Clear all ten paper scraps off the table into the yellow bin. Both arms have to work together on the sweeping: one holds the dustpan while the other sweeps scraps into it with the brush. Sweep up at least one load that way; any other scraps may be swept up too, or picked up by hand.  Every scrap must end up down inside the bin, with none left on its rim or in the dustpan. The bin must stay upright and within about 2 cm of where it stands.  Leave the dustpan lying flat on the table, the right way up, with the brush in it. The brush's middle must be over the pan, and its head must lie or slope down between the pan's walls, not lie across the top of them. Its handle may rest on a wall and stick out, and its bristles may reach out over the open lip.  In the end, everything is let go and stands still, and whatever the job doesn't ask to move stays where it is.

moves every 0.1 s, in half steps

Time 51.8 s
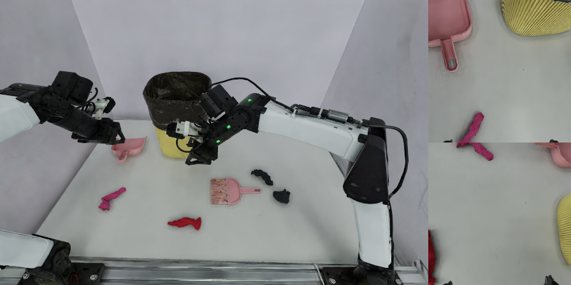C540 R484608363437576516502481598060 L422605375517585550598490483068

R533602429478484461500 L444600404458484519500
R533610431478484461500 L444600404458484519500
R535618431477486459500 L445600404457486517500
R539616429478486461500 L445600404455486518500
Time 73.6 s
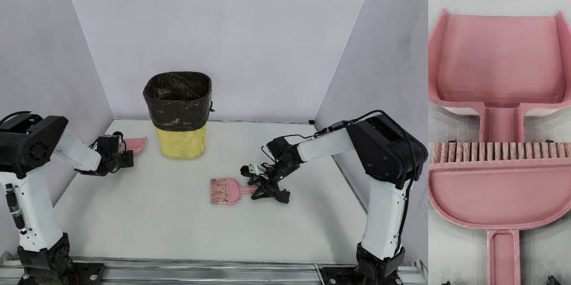C540 R540661371439579495499505600062 L405657411489561578599500513062

R491504513506500494500 L501482523508502500500
R493504511505500496500 L500482521508502500500
R499504509 L500484519508502500500
R502502506 L500490513506502500500
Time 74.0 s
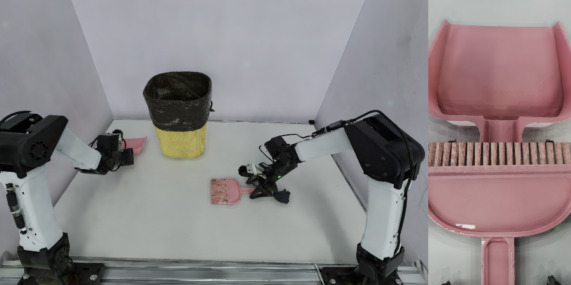C540 R539661372440580496498503600062 L405656413490560579599499514062

R504502505 L502494506
R503502503 L503498503
R503502503
R503502503
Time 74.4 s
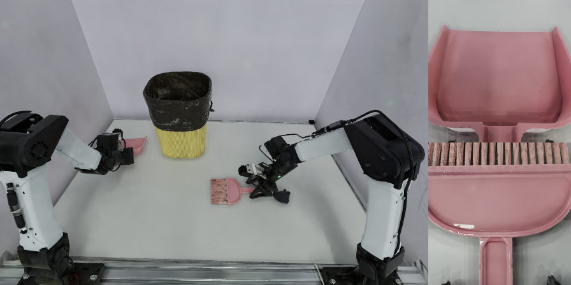C540 R539661372440580497498502600062 L405655414490558581599499513062

hold
hold
R502502501499502498460 L501500498500500500460
R502500499499502498460 L502500499500500500460
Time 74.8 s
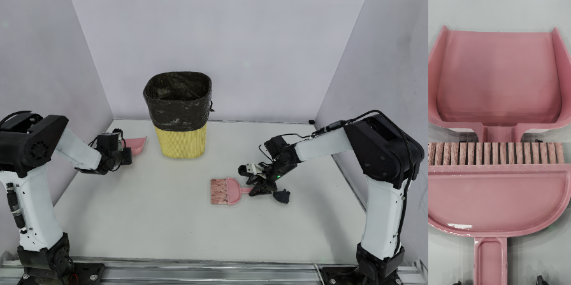C540 R539661373440580498498501600036 L405655414490558581599499513037

R501500496498502499460 L501498498500500500460
R502500493498500501477 L499498498500500500474
R503498495498500501480 L499498498500500500474
R502498493498500501481 L501498498500500500474
